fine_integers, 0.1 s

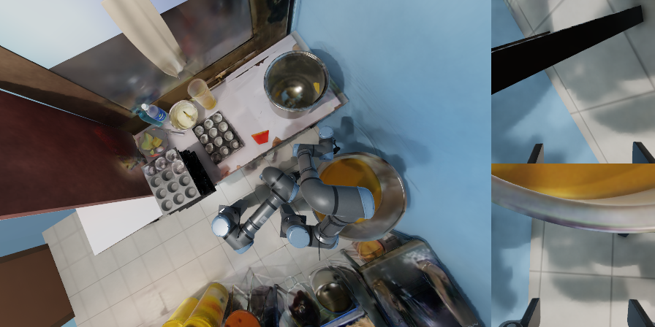R 548 -409 644, -15 -27 -95, -61 78 -13, 72. L 386 -317 348, 37 -59 -71, 3 78 -63, 71. Camera 304 -36 1956, 7 14 -99, 10 -99 -13
54763,-40937,64411,9195,-27448,3180,7218,38621,-31731,34771,-1419,26104,-9345,7131

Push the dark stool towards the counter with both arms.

50056,-37168,58714,10108,-24374,7307,7157,35608,-33656,28615,2848,22914,-10048,7160
